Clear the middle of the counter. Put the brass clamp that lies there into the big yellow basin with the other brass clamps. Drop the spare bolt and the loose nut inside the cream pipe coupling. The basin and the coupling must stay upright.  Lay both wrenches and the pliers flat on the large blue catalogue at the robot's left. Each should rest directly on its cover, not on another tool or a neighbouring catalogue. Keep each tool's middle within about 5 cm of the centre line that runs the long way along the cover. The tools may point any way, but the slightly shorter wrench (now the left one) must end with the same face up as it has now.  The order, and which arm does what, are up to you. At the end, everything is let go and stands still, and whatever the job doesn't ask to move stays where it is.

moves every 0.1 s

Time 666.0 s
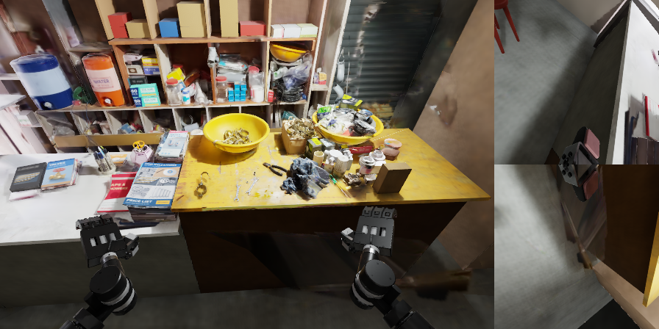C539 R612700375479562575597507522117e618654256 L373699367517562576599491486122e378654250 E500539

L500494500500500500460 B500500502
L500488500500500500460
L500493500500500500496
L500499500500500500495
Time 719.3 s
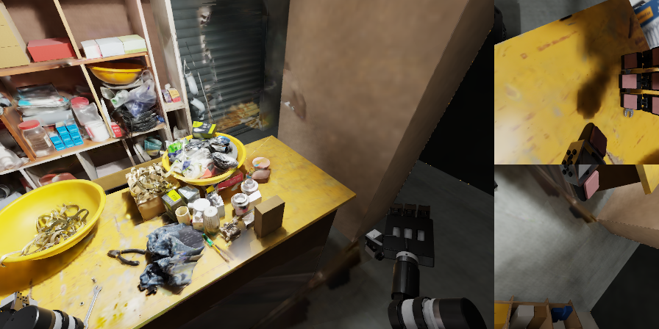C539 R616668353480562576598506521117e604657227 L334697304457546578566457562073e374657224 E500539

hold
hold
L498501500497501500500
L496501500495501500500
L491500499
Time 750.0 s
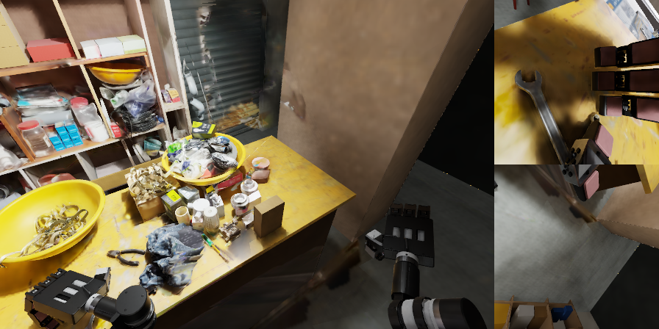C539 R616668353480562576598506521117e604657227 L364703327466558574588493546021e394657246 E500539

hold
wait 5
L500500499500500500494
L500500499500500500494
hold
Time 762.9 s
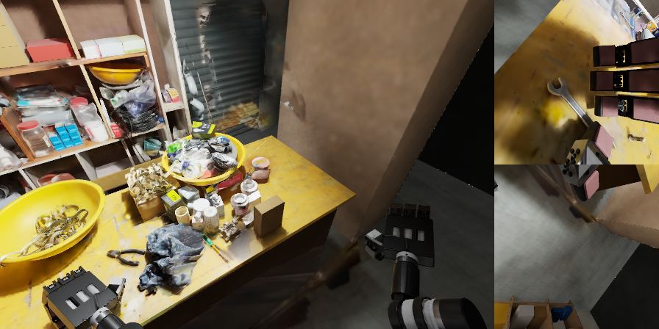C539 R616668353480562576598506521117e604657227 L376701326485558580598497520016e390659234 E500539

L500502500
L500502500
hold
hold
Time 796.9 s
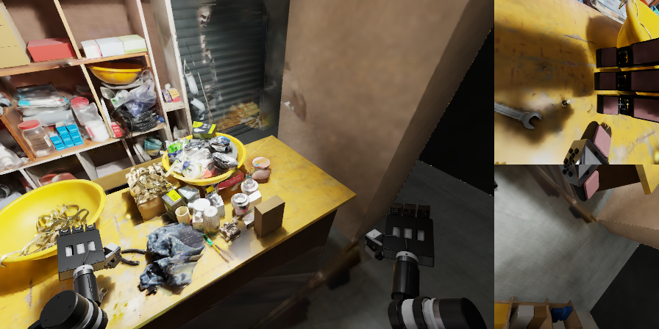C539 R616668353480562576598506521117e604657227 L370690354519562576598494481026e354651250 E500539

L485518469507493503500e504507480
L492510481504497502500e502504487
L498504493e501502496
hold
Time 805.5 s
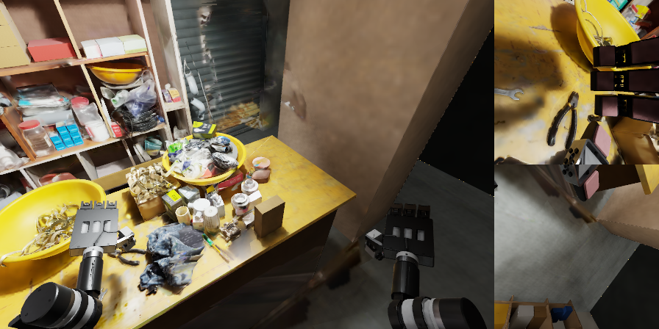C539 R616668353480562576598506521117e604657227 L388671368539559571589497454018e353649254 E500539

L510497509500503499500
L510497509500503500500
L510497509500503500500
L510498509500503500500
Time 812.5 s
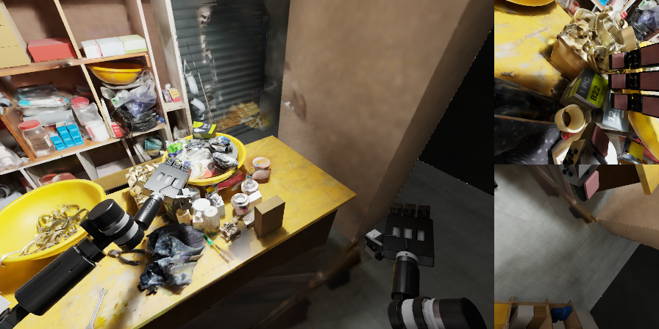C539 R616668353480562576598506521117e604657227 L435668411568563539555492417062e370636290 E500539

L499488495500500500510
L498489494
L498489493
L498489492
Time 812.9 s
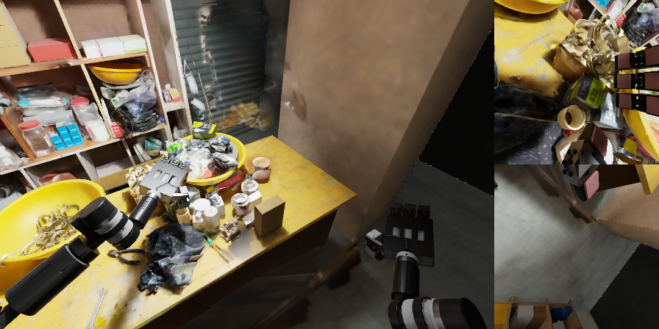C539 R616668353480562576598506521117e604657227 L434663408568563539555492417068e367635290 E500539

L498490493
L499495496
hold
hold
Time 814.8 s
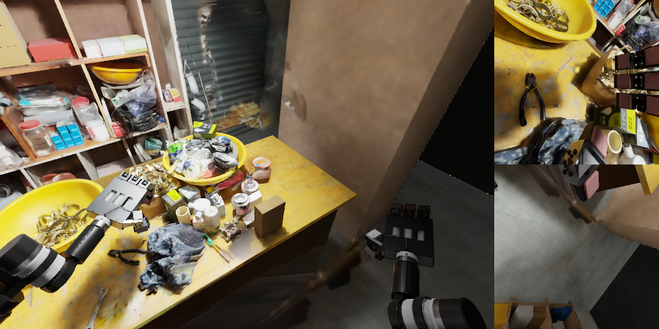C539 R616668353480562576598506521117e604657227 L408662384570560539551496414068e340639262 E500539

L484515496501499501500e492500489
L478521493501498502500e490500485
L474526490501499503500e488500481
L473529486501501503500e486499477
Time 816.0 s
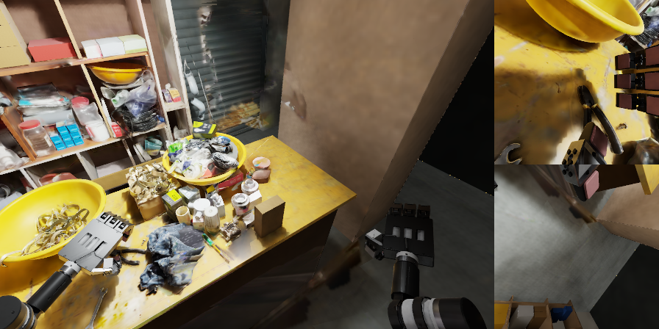C539 R616668353480562576598506521117e604657227 L385691365566568532544499410068e327636240 E500539

L499501500
L500501500
hold
hold
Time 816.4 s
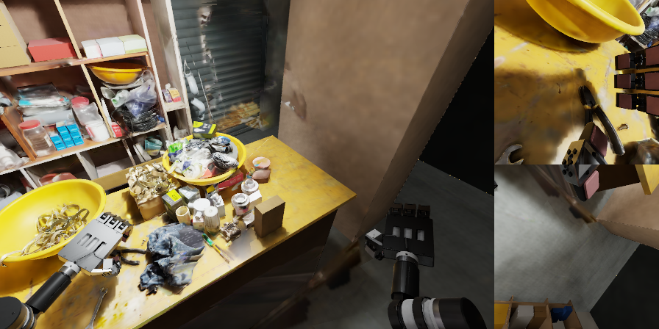C539 R616668353480562576598506521117e604657227 L384691365566568532544499410068e327636240 E500539

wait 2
L500504501
L500508502
L501508502
L501506501
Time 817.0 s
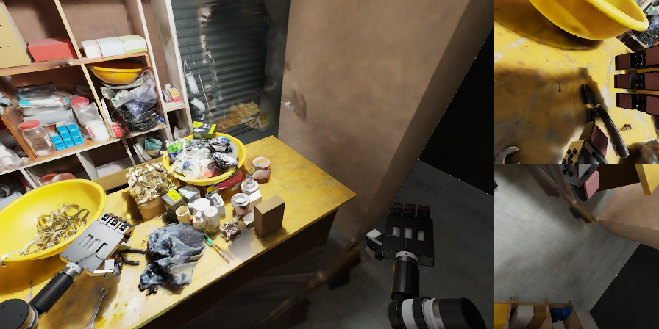C539 R616668353480562576598506521117e604657227 L385693365566568532544499410068e329637241 E500539

L500506500
L500506500
L500506500
L500505500
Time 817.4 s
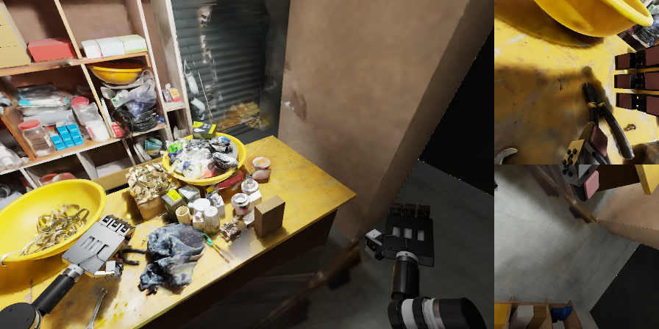C539 R616668353480562576598506521117e604657227 L384696365566568532544499410068e330638241 E500539

L500505500
L500505500
L501504500e505505497
L501503500e505505496
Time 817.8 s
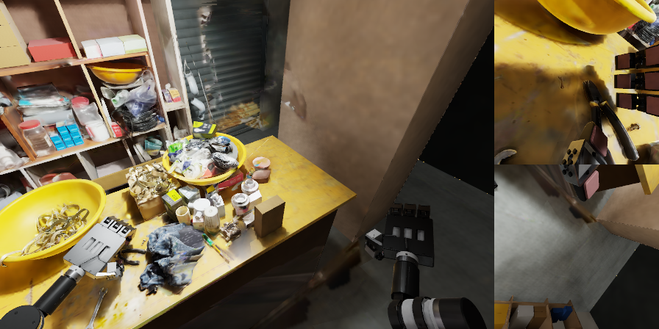C539 R616668353480562576598506521117e604657227 L385698365566568532544499410068e331639240 E500539

L500503500
L500503500
L500503500
L500502500
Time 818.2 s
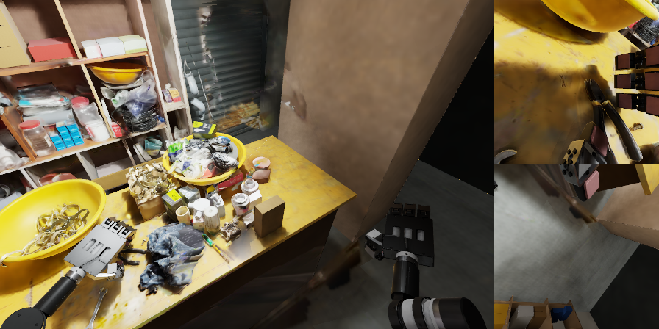C539 R616668353480562576598506521117e604657227 L385699365566568531544499410068e331640240 E500539

L500502500
L500503500
L500503500
L501503500e505504497
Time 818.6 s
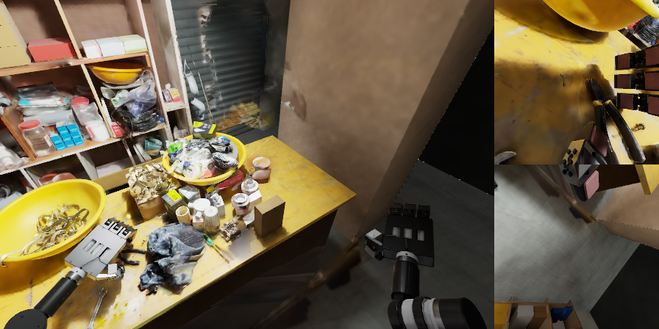C539 R616668353480562576598506521117e604657227 L384699365566568532544499410068e332640241 E500539

L501502500e505504496
L500503499
L500503500
L501503500
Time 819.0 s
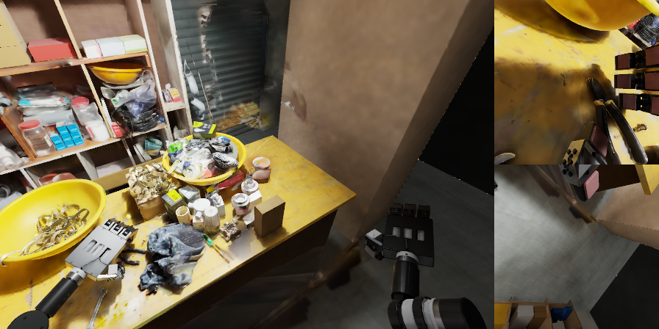C539 R616668353480562576598506521117e604657227 L384700365566569532544499410068e333641240 E500539

L501502500
hold
hold
hold
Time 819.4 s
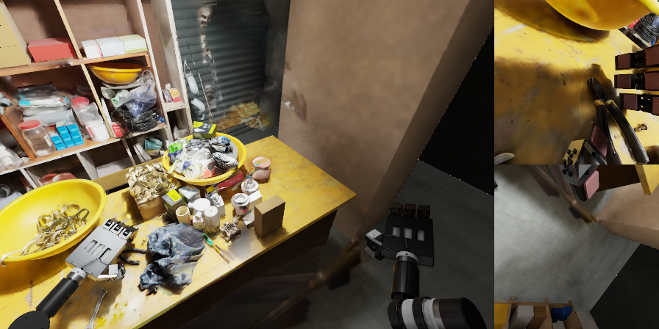C539 R616668353480562576598506521117e604657227 L384701366566569532544499410068e333641240 E500539

L501501499500500500462
L501502499500500500462
L500501500
hold
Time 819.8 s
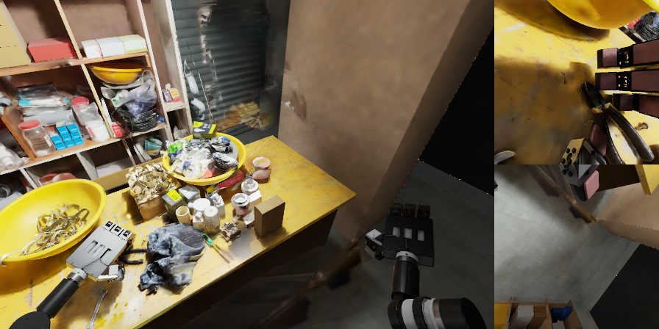C539 R616668353480562576598506521117e604657227 L385701365566569532544499410031e333641240 E500539

hold
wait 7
L500496500
L500492500
L500489500
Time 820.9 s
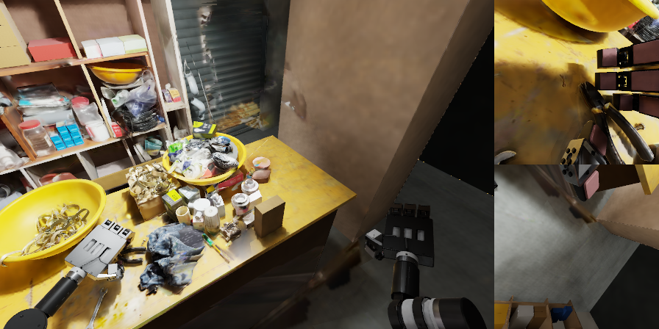C539 R616668353480562576598506521117e604657227 L384699365565569532544499410031e333641239 E500539

L500487500
L501486500
L501490500
L500496500
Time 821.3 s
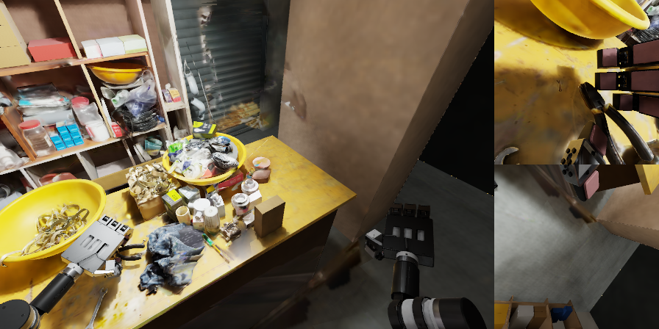C539 R616668353480562576598506521117e604657227 L385694365566569532544499410031e332640238 E500539

hold
hold
hold
L499500497e500500497
L495501490499498498500e498500489
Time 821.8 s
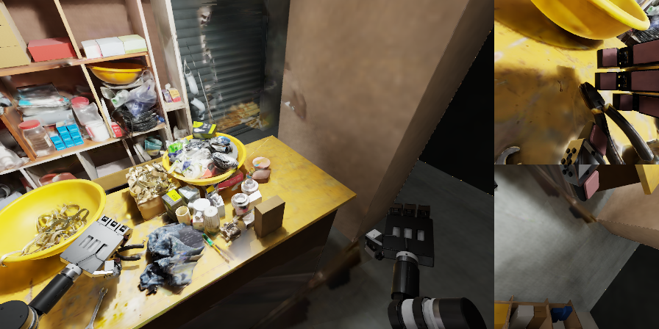C539 R616668353480562576598506521117e604657227 L384694364566568532545499411031e332640235 E500539

L489501480498494496500e497499478
L483500470498492494500e496497467
L477499461497491493500e494494458
L470498455497489495500e493490452
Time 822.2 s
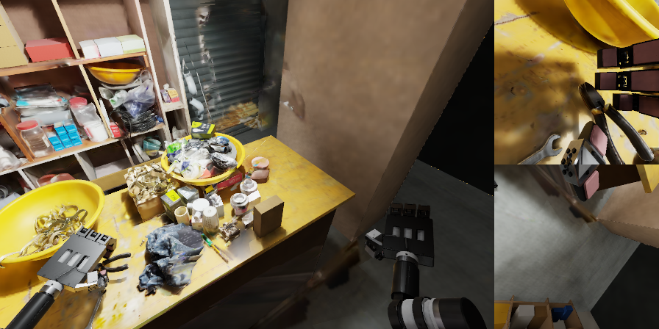C539 R614669354479562576597506521117e602658228 L374693351567563539556492417030e328638221 E500539

L465494452497487495500e493484449
L462492447496487495500e492478447
L459488446495487496500e491472448
L458485446495487499500e491467451
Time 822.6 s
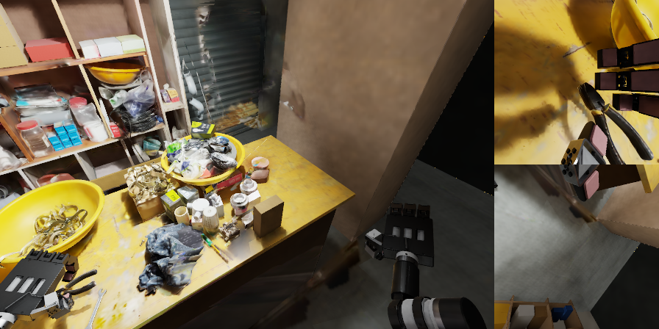C539 R614669354479562576597506521117e602658228 L357687328562562549571484431030e326628200 E500539

L462481448495488500500e490463456
L465480452495489500500e490461462
L469479457496491501500e491460468
L474479463496493502500e492462475
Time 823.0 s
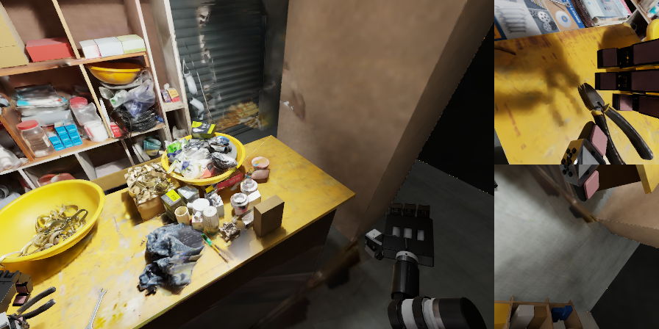C539 R614669355479562576597506521117e602658228 L343677309553565555581481444030e322612184 E500539

L480481470496495502500e493466481
L485485476496496502500e494472487
L490488484497497501500e496480492
L495494490e498488495
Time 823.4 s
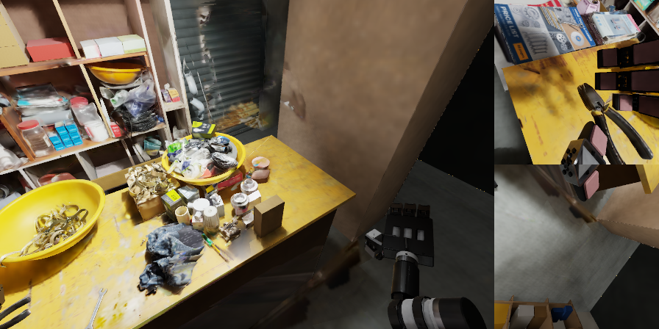C539 R616668353480562576598506521117e604657227 L339670300549569554584480450030e322601178 E500539

L498498496e499496499
hold
hold
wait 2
L492507496499497500500e501502499
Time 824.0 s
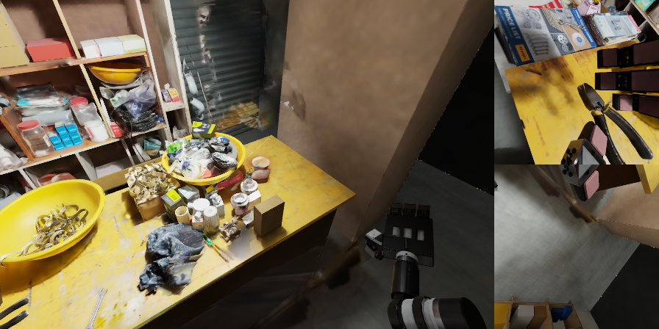C539 R616668353480562576598506521117e604657227 L338670299548569554585480451030e321599178 E500539

L470523484497490500500e501500498
L445540466495483501500e500497496
L426548449495479504500e500494495
L416545436496478507500e500493494
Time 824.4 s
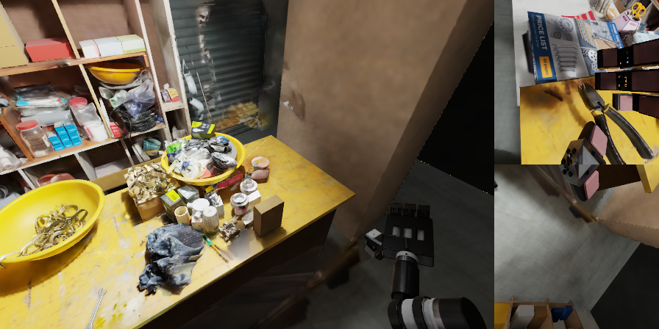C539 R614669354479562576597506521117e602658228 L310688281529573562595481477031e320598177 E500539

L414534430498480510500e500492494
L423519432501484511500e499492495
L436507440502489512500e499493496
L453498455502494510500e499495497
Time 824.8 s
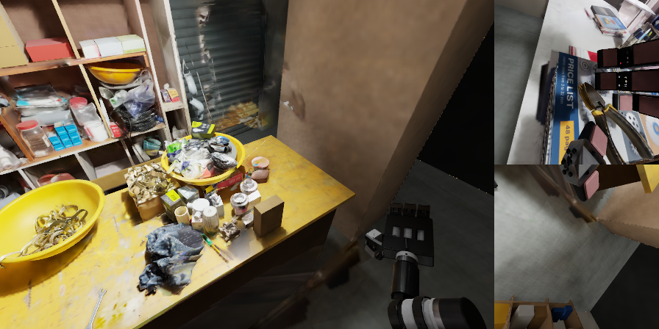C539 R614669355479562576597506521117e602658228 L280694254504574567600496499031e320595174 E500539

L474497474501498506500e500496498
L492499491e500499499
hold
hold
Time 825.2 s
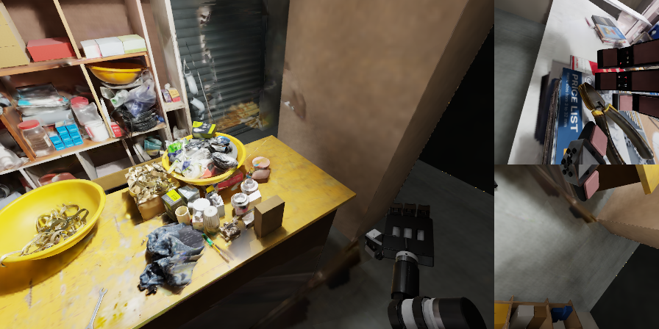C539 R616668353480562576598506521117e604657227 L277693249500574567600500499031e321594173 E500539

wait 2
L500503500
L500505500
L500505500
L500504500
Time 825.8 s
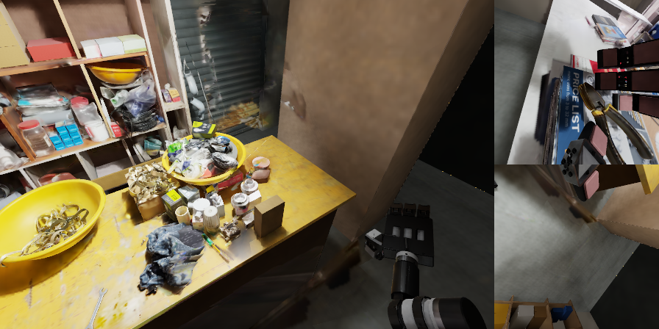C539 R616668353480562576598506521117e604657227 L277695249500574567600500499031e322595173 E500539

L500503500
L500503500
L500503500
L500503500
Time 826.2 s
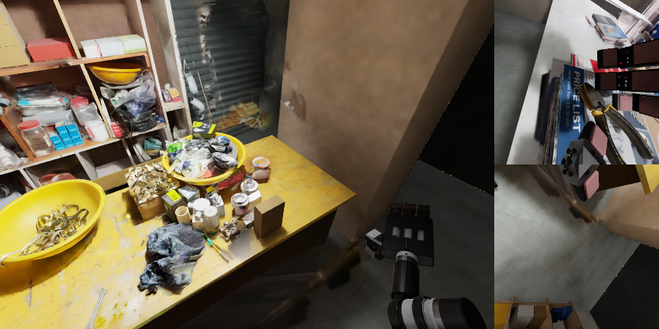C539 R616668353480562576598506521117e604657227 L277696249500574567600500499031e322597173 E500539

L500503500
L500503500
L500503500
L500503500
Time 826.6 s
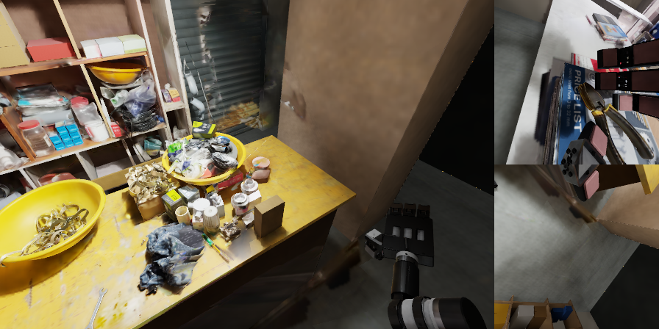C539 R616668353480562576598506521117e604657227 L277697249500574567600500499031e323598173 E500539

L500502500
L500502500
L500503500
L500503500
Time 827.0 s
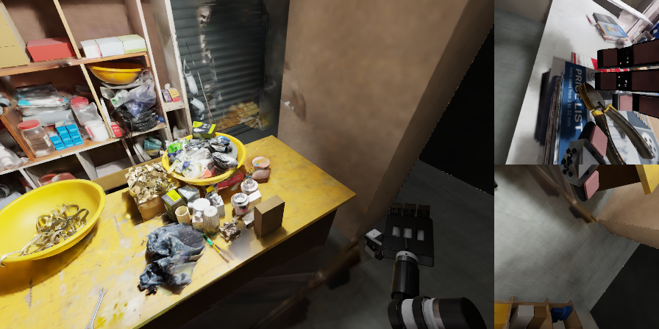C539 R616668353480562576598506521117e604657227 L277698249500574567600500499031e323599173 E500539

L500502500
L500502500
hold
hold
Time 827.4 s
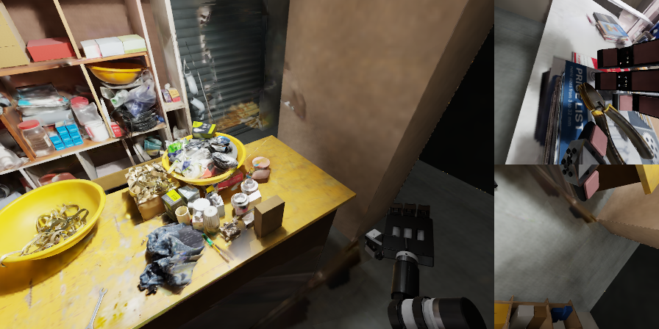C539 R616668353480562576598506521117e604657227 L277699249500574567600500499031e324599173 E500539

hold
hold
L500499500500500500529
L500498500500500500529
L500496500500500500508
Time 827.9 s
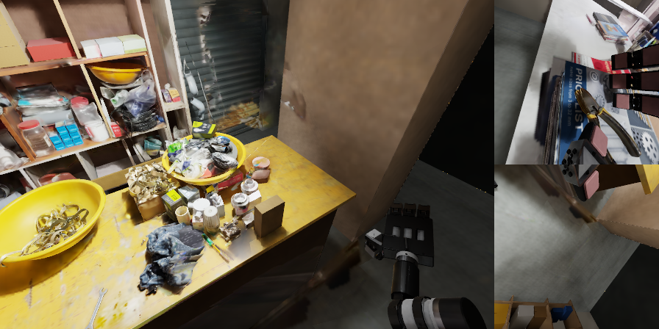C539 R616668353480562576598506521117e604657227 L277698249501574567600500499060e323598173 E500539

L500494500
L500490500
L500487500
L500490500
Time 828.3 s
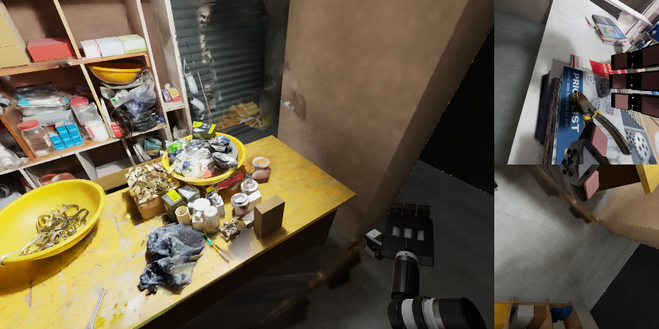C539 R616668353480562576598506521117e604657227 L277694249500574567600500499059e322595173 E500539

L500490500
L500488500
L500487500
L500487500
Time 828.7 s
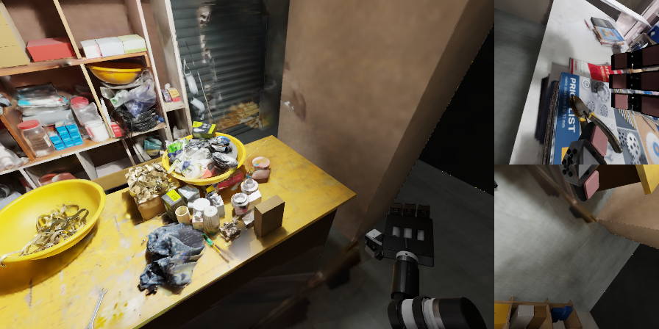C539 R616668353480562576598506521117e604657227 L277688249500574567600500499059e320590174 E500539

L499493500
hold
hold
hold
L500494500500500500514
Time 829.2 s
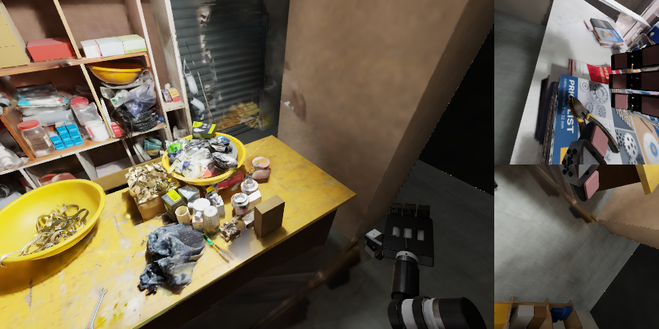C539 R616668353480562576598506521117e604657227 L277687249500574567600500499064e319588174 E500539

L500488500500500500514
L500490500
L500496500
hold
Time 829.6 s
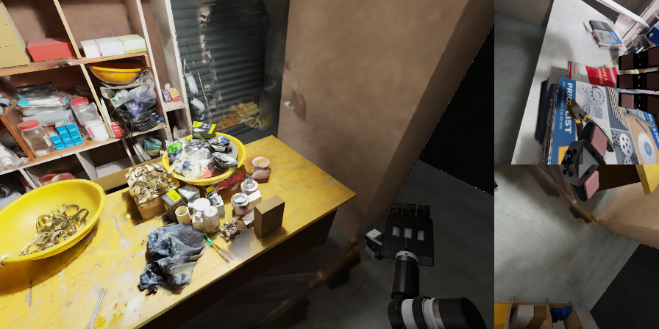C539 R616668353480562576598506521117e604657227 L277684249501574567600500499073e318585175 E500539

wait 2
L501501500501499501500e502504498
L505503503502497502500e509516494
L510507507504495503500e518532490
L517510511507492505500e528549490
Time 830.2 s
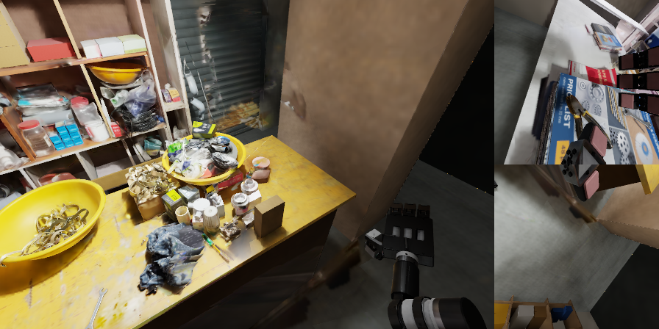C539 R616668353480562576598506521117e604657227 L280685251493571570600505505073e324595173 E500539

L526513516509489506500e538563494
L536515523510487504500e547573502
L547516532510485503500e556578513
L559516541510484501500e566581527
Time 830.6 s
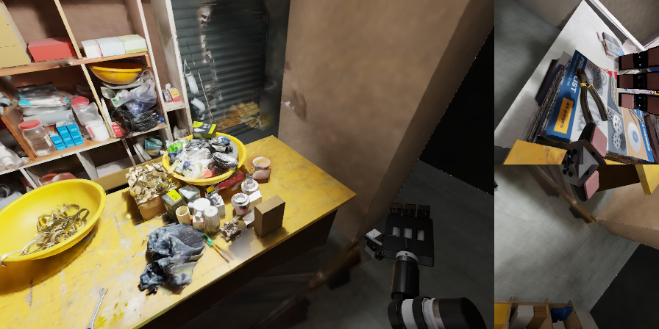C539 R616668353480562576598506521117e604657227 L296691262472560575596511527073e345625177 E500539

L570511552510485498500e572577541
L576502558509485496500e575567554
L582493561508486494500e577555564
L585483564508489493500e576541569
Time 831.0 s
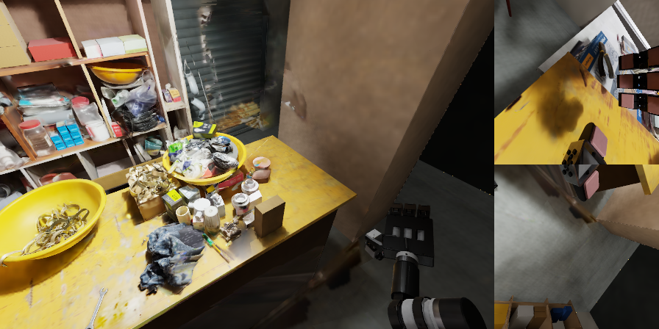C539 R616668353480562576598506521117e604657227 L328690286458554573588503548073e376651200 E500539

L585475562507491492500e574526569
L578468556506493491500e567513565
L570465546506495491500e557503555
L558467535505497493500e546497544
